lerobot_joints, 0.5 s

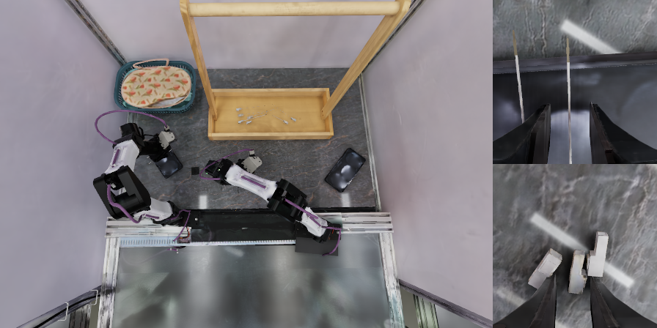R joints 65 132 104 -75 28 115, 209 43 17, 34 -36 -87, -72 -69 0, 21. L joints 29 97 55 -43 29 78, 280 400 25, 29 -39 -87, -78 -63 2, 24. Camera 47 10 1004, 21 2 -98, 9 -100 0
{"right_j1.pos": 65.3, "right_j2.pos": 131.8, "right_j3.pos": 103.8, "right_j4.pos": -74.9, "right_j5.pos": 28.0, "right_j6.pos": 115.4, "right_grip.pos": 24, "left_j1.pos": 28.7, "left_j2.pos": 96.8, "left_j3.pos": 55.5, "left_j4.pos": -43.3, "left_j5.pos": 28.7, "left_j6.pos": 78.2, "left_grip.pos": 28}

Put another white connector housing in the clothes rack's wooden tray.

{"right_j1.pos": 64.9, "right_j2.pos": 131.3, "right_j3.pos": 102.8, "right_j4.pos": -74.5, "right_j5.pos": 28.1, "right_j6.pos": 114.6, "right_grip.pos": 24, "left_j1.pos": 28.7, "left_j2.pos": 96.8, "left_j3.pos": 55.5, "left_j4.pos": -43.3, "left_j5.pos": 28.7, "left_j6.pos": 78.2, "left_grip.pos": 29}
